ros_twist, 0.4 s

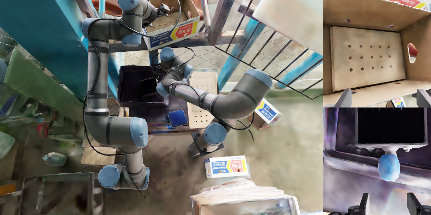R 443 -208 719, -3 -2 -100, 99 -16 -2, 55. L 580 -203 1138, 26 -49 -84, -7 -87 49, 87. Camera -101 50 2031, 28 -11 -95, -36 -93 0

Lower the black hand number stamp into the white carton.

right_twist: {linear: {x: 0.009, y: 0.022, z: 0.000}, angular: {x: 0.03, y: -0.02, z: 0.00}}
right_gripper: {position: 0.055}
left_twist: {linear: {x: 0.000, y: 0.000, z: 0.000}, angular: {x: 0.00, y: 0.00, z: 0.00}}
left_gripper: {position: 0.087}
